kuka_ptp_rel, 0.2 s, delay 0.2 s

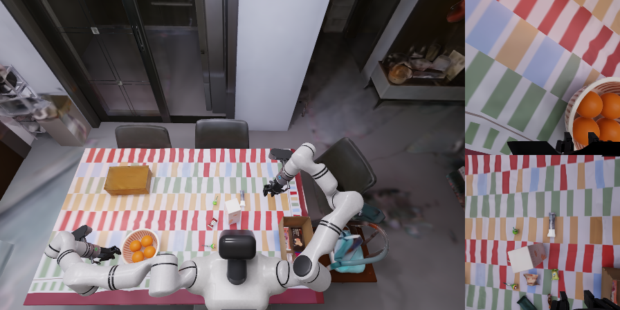R joints 73 59 -110 -73 -74 -106 222, 342 -155 365, -2 25 -97, 7 -97 -25, 28. L joints 7 -52 102 42 70 82 -155, 126 568 139, 10 -23 -97, 51 -82 25, 28. Camera -111 26 1373, 55 -1 -84, 0 -100 1

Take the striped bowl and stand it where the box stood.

R: GRIP(29.2)
L: PTP_REL {A1 -0.15, A2 -0.21, A3 0.14, A4 0.05, A5 0.12, A6 -0.12, A7 -0.15}
L: GRIP(28.8)
